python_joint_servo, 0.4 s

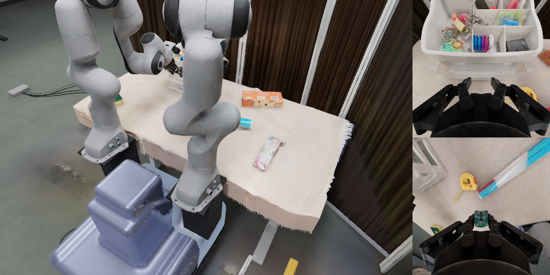R joints 33 -14 -10 -150 20 131 -9, 343 -41 182, -18 25 -95, -45 -88 -15, 31. L joints -6 0 -10 -163 -26 200 -31, 482 189 147, 58 -2 -81, -4 -100 -1, 53. Camera -586 -591 875, 64 35 -68, 49 -87 0
right.servo_j([0.584, -0.236, -0.172, -2.621, 0.356, 2.291, -0.163])
right.gripper.move(0.031)
left.servo_j([-0.106, 0.008, -0.174, -2.839, -0.448, 3.487, -0.543])
left.gripper.move(0.053)

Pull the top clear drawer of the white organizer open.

right.servo_j([0.621, -0.127, -0.140, -2.407, 0.360, 2.202, -0.130])
right.gripper.move(0.000)
left.servo_j([-0.129, -0.107, -0.162, -2.982, -0.370, 3.502, -0.645])
left.gripper.move(0.054)
